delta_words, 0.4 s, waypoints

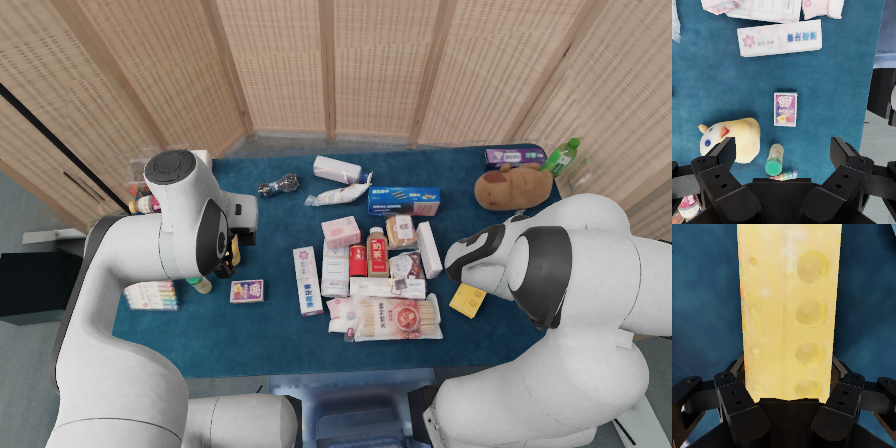R 391 1043 355, 1 100 0, 82 -1 -57, 66. L -238 742 319, -1 100 4, 8 4 -100, 85. Camera 1064, -2 89 46, 100 2 0

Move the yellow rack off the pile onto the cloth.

R down 6 tipaway 0 close 40
